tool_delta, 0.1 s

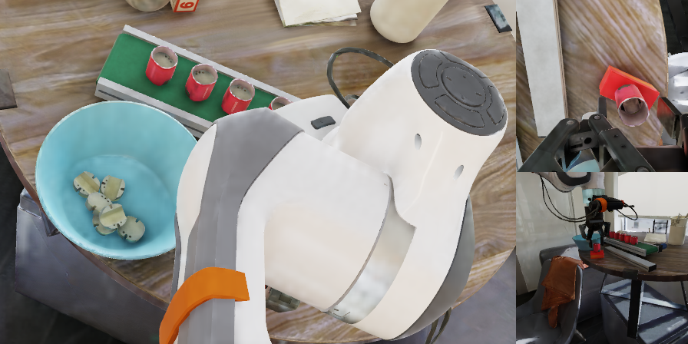R 226 650 237, 1 100 0, -29 0 -96, 55. Camera 711, 28 85 45, 95 -31 0

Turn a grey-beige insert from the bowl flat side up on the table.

R500502491500500500499
